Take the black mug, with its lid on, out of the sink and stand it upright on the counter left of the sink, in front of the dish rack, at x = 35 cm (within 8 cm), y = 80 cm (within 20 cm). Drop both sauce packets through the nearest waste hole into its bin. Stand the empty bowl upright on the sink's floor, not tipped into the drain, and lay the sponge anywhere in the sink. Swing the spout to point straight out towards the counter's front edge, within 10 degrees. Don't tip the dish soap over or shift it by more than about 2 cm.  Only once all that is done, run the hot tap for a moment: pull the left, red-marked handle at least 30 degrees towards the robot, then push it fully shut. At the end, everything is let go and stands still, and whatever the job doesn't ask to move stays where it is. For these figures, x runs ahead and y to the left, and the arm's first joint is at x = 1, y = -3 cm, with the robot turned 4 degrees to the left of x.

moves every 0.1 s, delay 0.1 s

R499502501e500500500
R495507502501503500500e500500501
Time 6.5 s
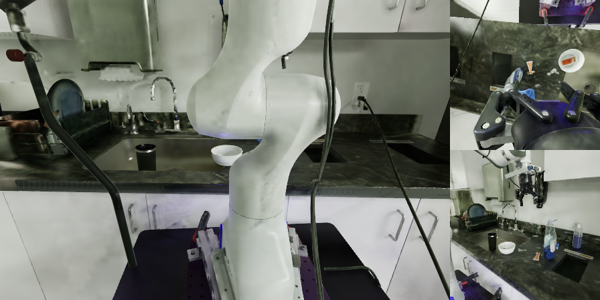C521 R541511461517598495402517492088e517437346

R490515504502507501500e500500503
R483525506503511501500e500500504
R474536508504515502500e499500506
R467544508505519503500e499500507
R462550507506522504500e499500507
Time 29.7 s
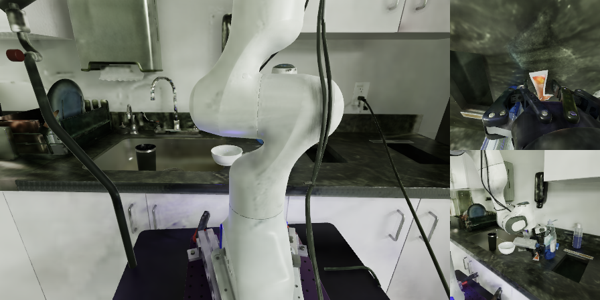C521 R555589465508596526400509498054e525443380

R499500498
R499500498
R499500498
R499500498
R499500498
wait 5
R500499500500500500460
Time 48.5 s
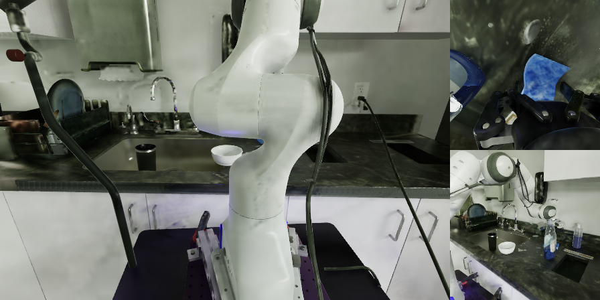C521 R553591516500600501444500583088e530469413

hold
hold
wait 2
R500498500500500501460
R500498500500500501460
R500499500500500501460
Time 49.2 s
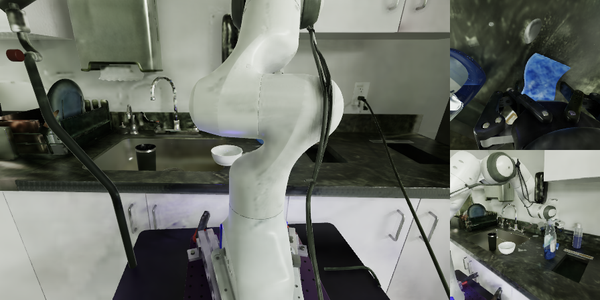C521 R554591516501600501443500582070e530469413

R500500499500500501460
R499501499499500501460
R499501499499500501460
R499501499499500501460
hold
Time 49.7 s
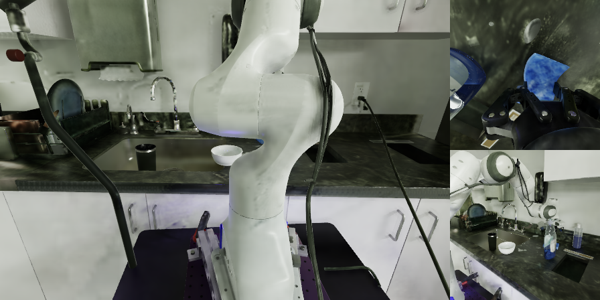C521 R554591516501600501443500582055e530469413

hold
hold
hold
hold
hold
hold
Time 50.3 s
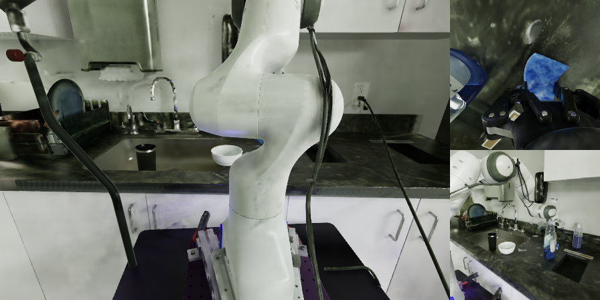C521 R554591515500600500444500583055e530469413

hold
hold
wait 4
R499489500
R498477500
R490472499
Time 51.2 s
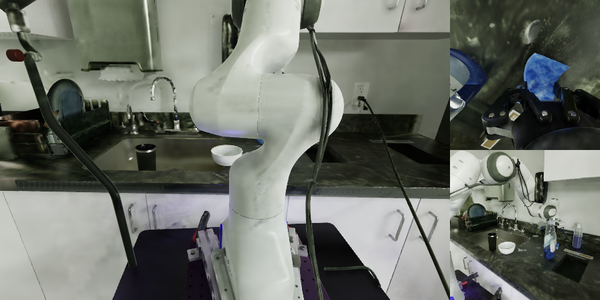C521 R554590516500600500443500582055e530468413

R482469496
R469477492
R459487489
R458495486
R455500483
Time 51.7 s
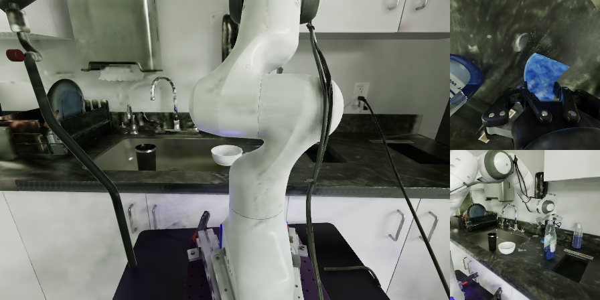C521 R544583517498600500442499582055e528466411

R455501483
R454501483501502498490
R465499485502502498490
R465497485502502498490
R464496485502502497490
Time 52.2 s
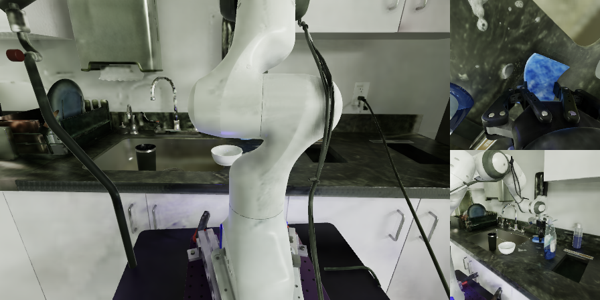C521 R527586515498600498443500582055e522464411

R459495485502502497490
R466495487502501497490
R465494486502501497490
R465493486503501497490
R462493486503501497490
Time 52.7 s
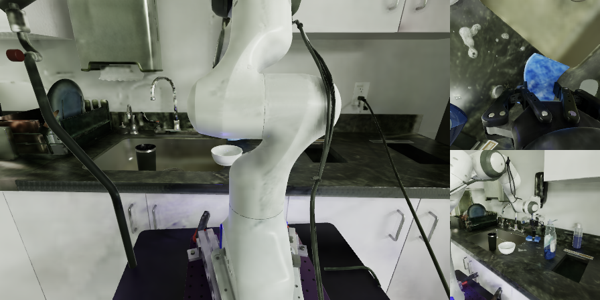C521 R511586513497600498443500582055e517463410

R469493486503501497490
R468492486502501497490
R467491486502501497490
R468490487502501496490
R464495486502500496490
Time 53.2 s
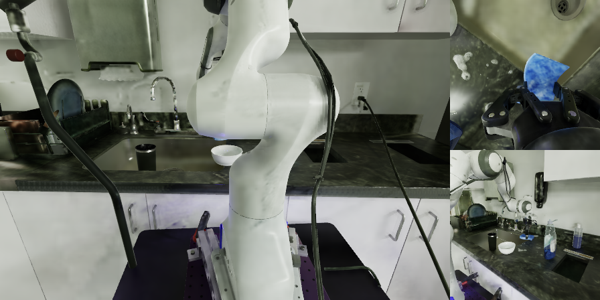C521 R496585511497600499443499583055e512462408

R463499484502500496490
R465502484502500496490
R469512484502501496490
R473522486503501496490
R480524489503501497490
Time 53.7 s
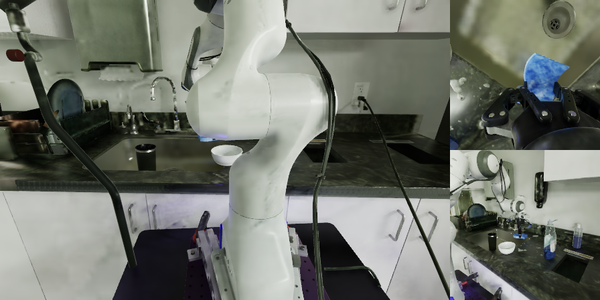C521 R480587507497600498443500582055e507462409

R486534490503500497490
R490540491503500497490
R491545492503500497490
R495534494503501497490
R495534494503500497490
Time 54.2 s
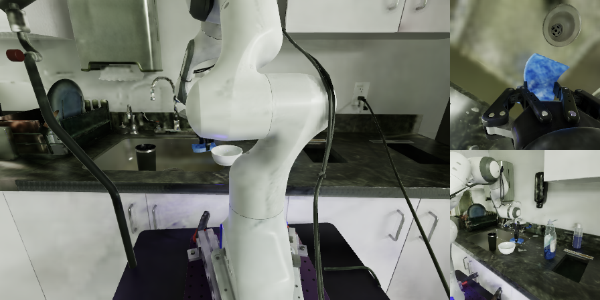C521 R474601503497600498443500582055e504467412

R495535494503500497490
R495538494503500497490
R497531495503500497490
R499530497503500497490
R501526500503500497490
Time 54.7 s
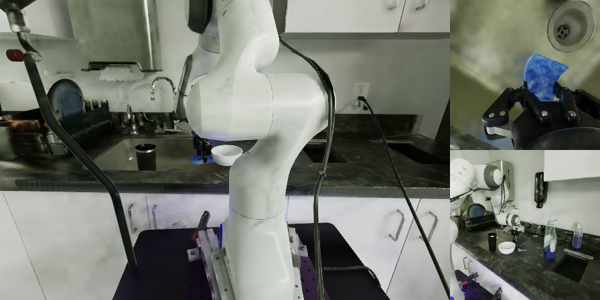C521 R472614501497600498443500582055e502473416

R502523502503500497490
R502520504503500496490
R502514505503500496490
R503512505504500496490
R503510505504500497490
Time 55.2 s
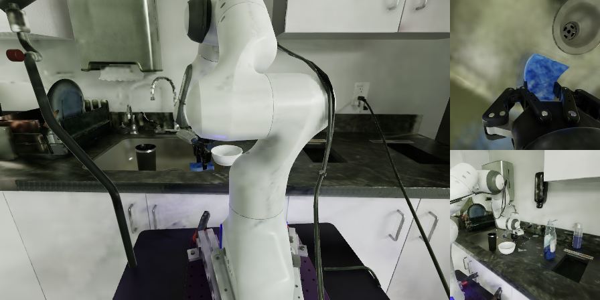C521 R471621500497600497444501583055e501478419

R504510504504500497490
R504508503503500497490
R504508503503500496490
R503509504503500496490
R503510504504500497490
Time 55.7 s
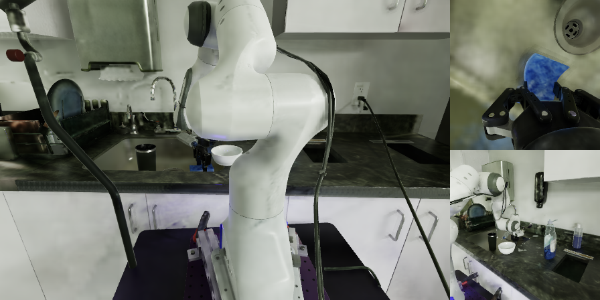C521 R471624500497600497444501583055e501480420

R503508504504500497490
R503505504503500497490
R504502503503500496490
R504501503503499496490
R504500502503499496490
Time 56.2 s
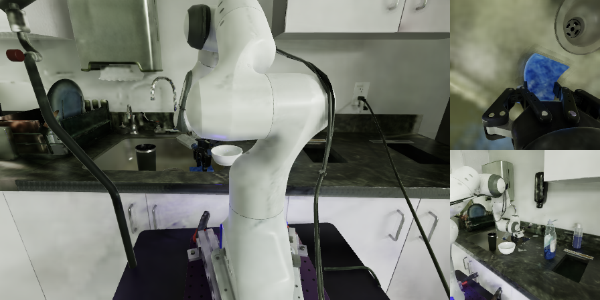C521 R471626501497600498444500583055e500481421

R504501502503499496490
R503500502503500497490
hold
hold
R501500498
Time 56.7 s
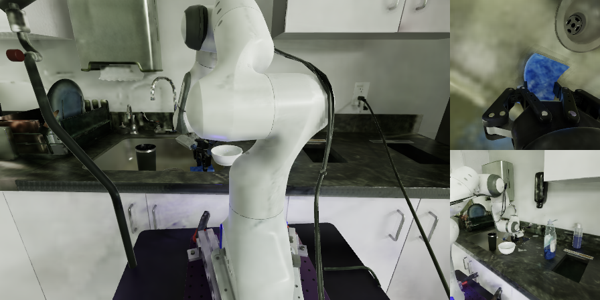C521 R472626502500600501444500583055e499481421

R502500497
R501500497
R501500497
R501499497
R500499498
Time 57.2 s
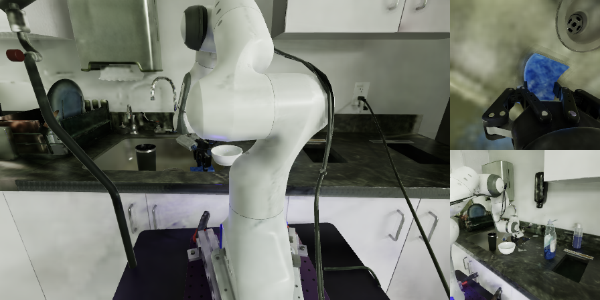C521 R472626502500600501444499583055e499481421

R500498498
R500498499499500500532
R500498499499500500532
R500498499499500500532
R500498499499500500524
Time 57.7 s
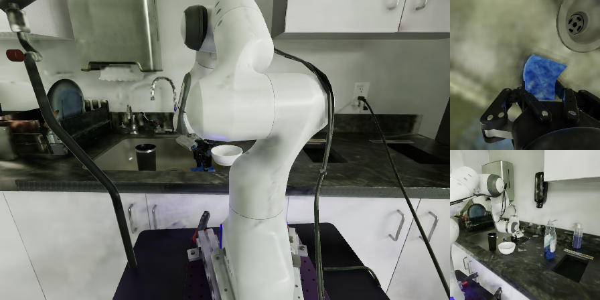C521 R472626501500600501444500583076e499481421

R500498499499500500512
R500498499
R500498499
R500498499
hold
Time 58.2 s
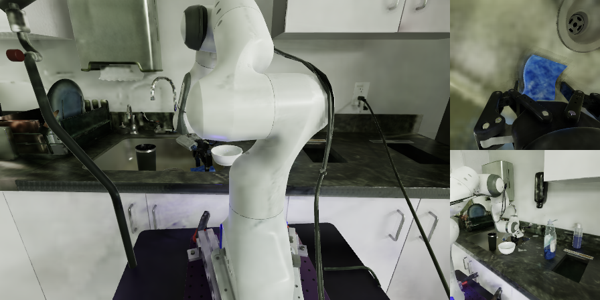C521 R472626501501600500444500583087e499481421

hold
hold
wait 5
R499488500
R500476500
R501459496
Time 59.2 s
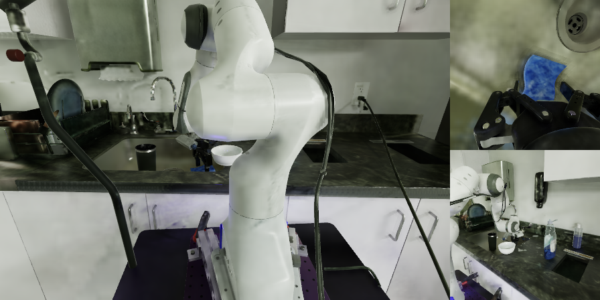C521 R472624502501600500444500583087e499478419

R503445491500498500500
R508435478499496499490
R512429467499494499490
R515427458498492498483
R516428453498491498492
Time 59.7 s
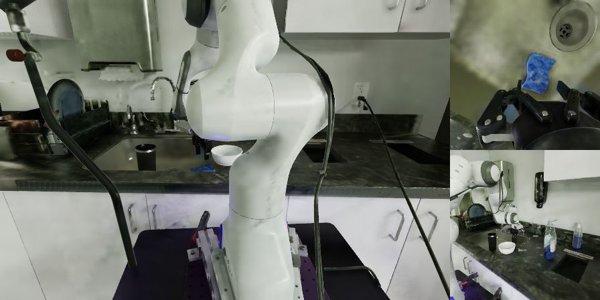C521 R474602497502600499442502581077e502465409

R515433446498490498485
R513439441498489498492
R510454441498488498485
R509467444498488498493
R507477449499489498493
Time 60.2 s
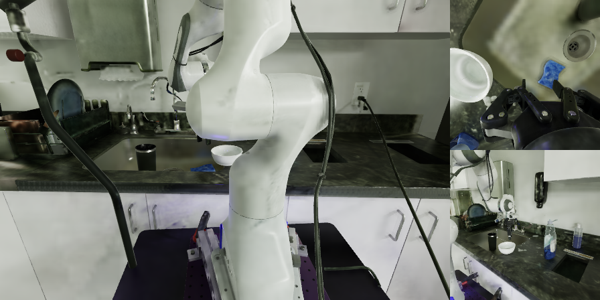C521 R478580478506600495433507574055e506448390

R512483456498487498489
R516485463498486497489
R517486471498486497490
R516487477499488498500
R511489486499491499500
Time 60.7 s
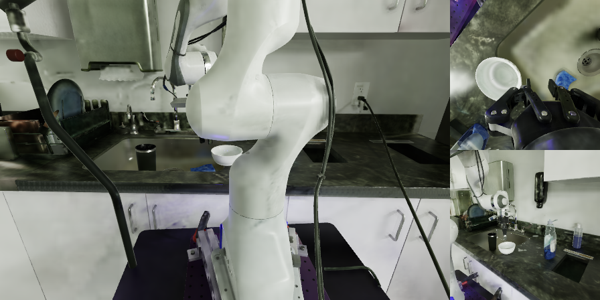C521 R483576463511599492424513563044e508442377

R510491490500492499500
R510492494500492499500
R510493495500492499500
R509493496499492500500
R508493497499492500500
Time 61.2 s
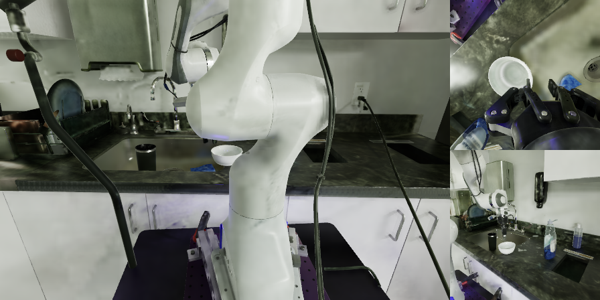C521 R486574459513599491420516557044e509440373

R508492497500493500500
R508493497500493500500
R507493498500494500500
R505494500501495500500
R503494502501496500500
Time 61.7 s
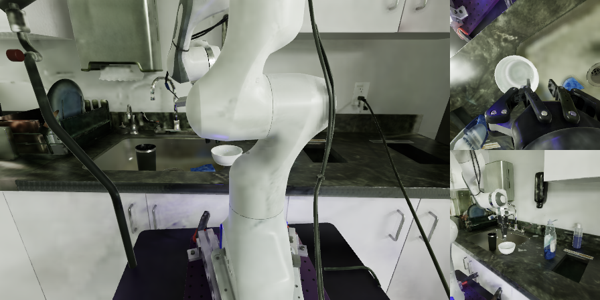C521 R489573457515598490417518553044e509440371

R501495503501497501500
R501496503501497501500
R500496503
R500496503
R500496503
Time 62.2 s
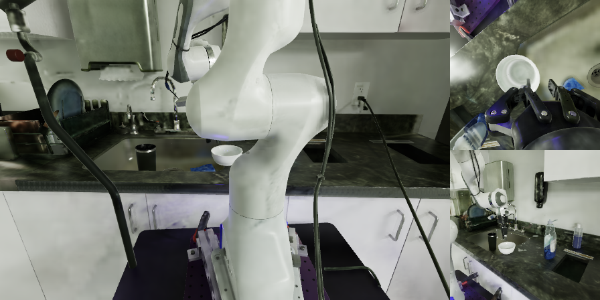C521 R489573457515598490416518551044e510440371

R500497502
R500499502
hold
hold
R498501500
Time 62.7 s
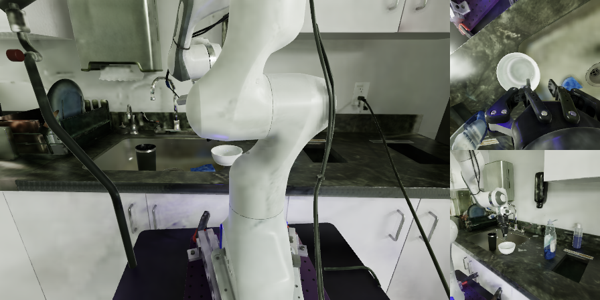C521 R490572458515598491415517550044e510440370

R498501500
R498501500
R498501500
R498501500
hold
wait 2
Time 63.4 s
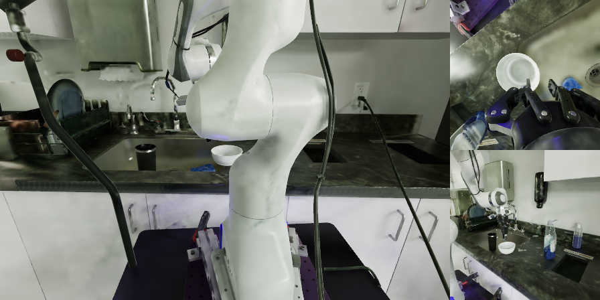C521 R489572458515599492415517550044e510440370

hold
R501509499
R502516499
R502519498
R502521499
R502521501
R502520502
